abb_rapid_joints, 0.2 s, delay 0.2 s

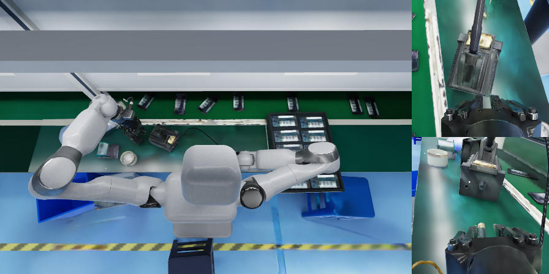R joints -129 -24 53 142 47 1 14, 269 6 48, 33 80 -50, 94 -27 20, 31. L joints 66 46 -23 -107 -59 -10 68, 337 318 170, -6 -30 -95, -98 18 1, 12. Camera -36 -21 1188, 32 0 -95, -1 -100 0
T_ROB_R: MoveAbsJ [-129.4,-23.7,53.1,142.4,47.5,1.5,13.8], vmax, fine, tool0;
T_ROB_R: g_MoveTo 31.3;
T_ROB_L: MoveAbsJ [66.4,45.8,-23.0,-107.4,-58.8,-9.8,68.3], vmax, fine, tool0;
T_ROB_L: g_MoveTo 12.3;

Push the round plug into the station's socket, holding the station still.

T_ROB_R: MoveAbsJ [-134.5,-27.8,54.8,142.2,44.7,0.7,20.7], vmax, fine, tool0;
T_ROB_R: g_MoveTo 23.7;
T_ROB_L: g_MoveTo 11.3;
